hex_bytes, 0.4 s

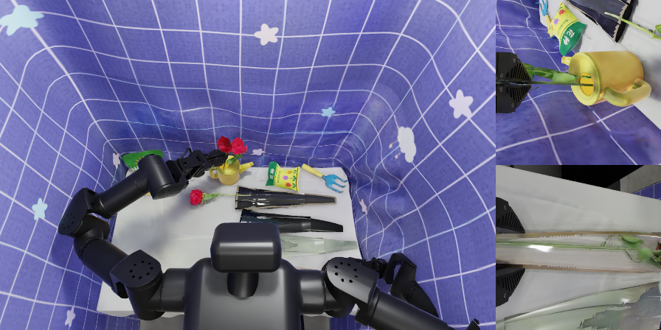R 310 1219 207, -50 86 0, 0 0 100, 45. L -85 1009 617, 59 57 57, -57 -21 80, 3. Camera 1235, 1 87 50, 100 -1 0

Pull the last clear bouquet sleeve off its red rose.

800800800800800800FFF80080A7FB7F27EE8127A5
